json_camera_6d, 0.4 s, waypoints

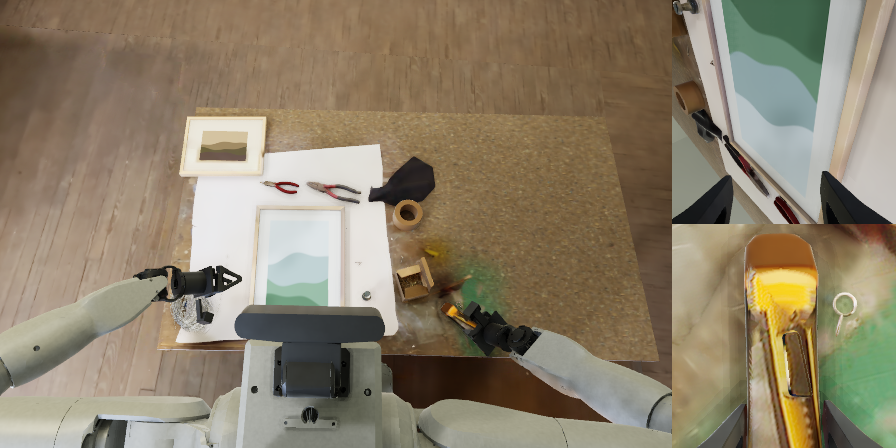R 380 289 1249, -35 1 94, 67 -70 26, 39. L -273 151 1176, 73 5 68, -67 26 70, 46. Camera 1284, 0 -35 -94
{"right": {"position": [0.380, 0.289, 1.249], "rotation": [-0.655, -0.717, -0.239, 0.669, -0.697, 0.257], "gripper": 0.039}, "left": {"position": [-0.273, 0.151, 1.176], "rotation": [0.144, 0.965, -0.220, -0.669, 0.259, 0.697], "gripper": 0.046}}

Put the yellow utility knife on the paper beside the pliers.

{"right": {"position": [0.380, 0.272, 1.205], "rotation": [-0.655, -0.717, -0.239, 0.670, -0.697, 0.256], "gripper": 0.000}, "left": {"position": [-0.273, 0.152, 1.176], "rotation": [0.145, 0.965, -0.221, -0.668, 0.260, 0.697], "gripper": 0.047}}
